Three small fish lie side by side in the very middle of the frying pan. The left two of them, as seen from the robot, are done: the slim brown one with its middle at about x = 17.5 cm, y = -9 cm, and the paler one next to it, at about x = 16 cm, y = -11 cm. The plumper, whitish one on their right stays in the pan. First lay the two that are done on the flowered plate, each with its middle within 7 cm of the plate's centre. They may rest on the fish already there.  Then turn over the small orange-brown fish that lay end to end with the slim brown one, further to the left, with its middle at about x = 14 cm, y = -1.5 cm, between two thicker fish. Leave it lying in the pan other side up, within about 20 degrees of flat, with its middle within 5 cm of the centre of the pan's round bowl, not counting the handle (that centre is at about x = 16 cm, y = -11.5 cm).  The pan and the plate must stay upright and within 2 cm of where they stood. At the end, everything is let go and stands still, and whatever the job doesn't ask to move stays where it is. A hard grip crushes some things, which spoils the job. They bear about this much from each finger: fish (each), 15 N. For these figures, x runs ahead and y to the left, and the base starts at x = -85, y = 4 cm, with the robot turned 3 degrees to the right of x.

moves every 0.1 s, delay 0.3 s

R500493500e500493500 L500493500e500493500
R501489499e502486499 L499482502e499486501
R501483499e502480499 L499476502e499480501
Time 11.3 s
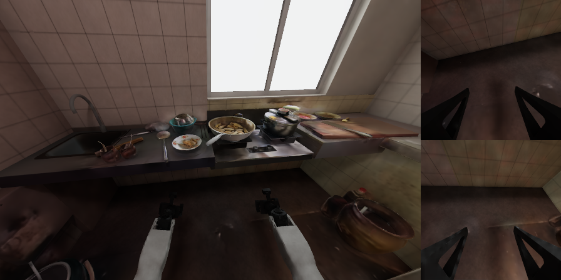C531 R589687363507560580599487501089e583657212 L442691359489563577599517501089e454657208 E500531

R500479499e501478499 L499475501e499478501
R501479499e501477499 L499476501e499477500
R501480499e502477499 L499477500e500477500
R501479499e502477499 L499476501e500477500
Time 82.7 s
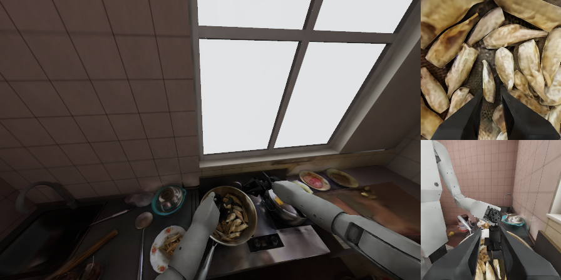C530 R549646359406485469468499595035e627616278 L521708356528595510539498408033e463651251 E500531

L492450493
L491468498
L491485504e498498500
L497494502e504500498
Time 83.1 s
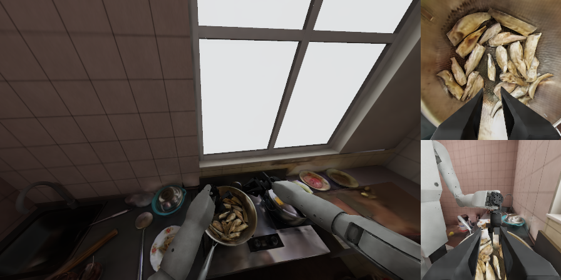C530 R549646359406485469468499595035e627616278 L516689355529595510539498408033e458651251 E500531

L504497497
L506498495
L502497497
L500496499
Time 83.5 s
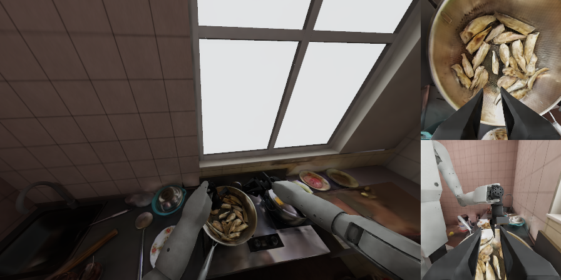C530 R549646359406485469468499595035e627616278 L512683357527596513540501408033e455651252 E500531

L500497499
L500498500
L500498500
hold
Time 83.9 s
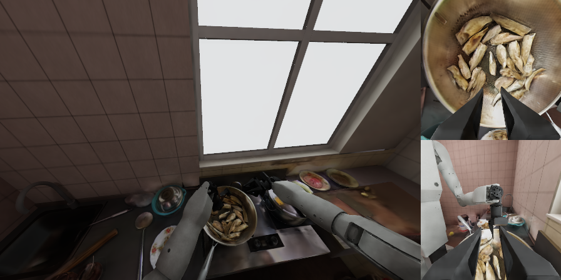C530 R549646359406485469468499595035e627616278 L513684355528595511539500408033e456651251 E500531

hold
hold
hold
hold
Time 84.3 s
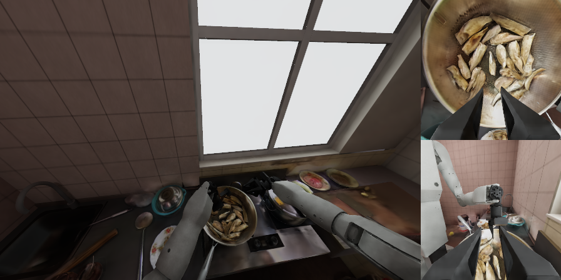C530 R549646359406485469468499595035e627616278 L513684355528595511539499408033e456651251 E500531

hold
hold
hold
hold
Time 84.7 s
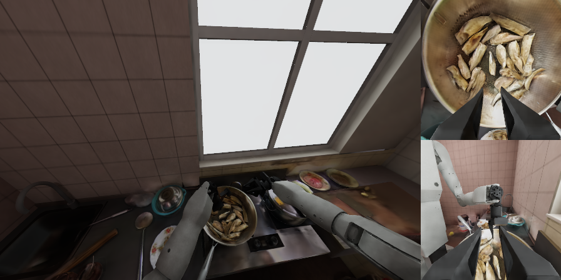C530 R549646359406485469468499595035e627616278 L513684355528595511539499408033e456651251 E500531

hold
hold
hold
hold
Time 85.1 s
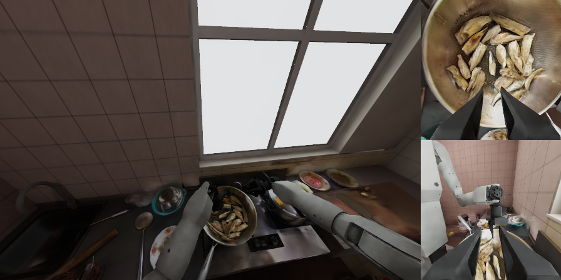C530 R549646359406485469468499595035e627616278 L513684355528595511539499408033e456651251 E500531

done
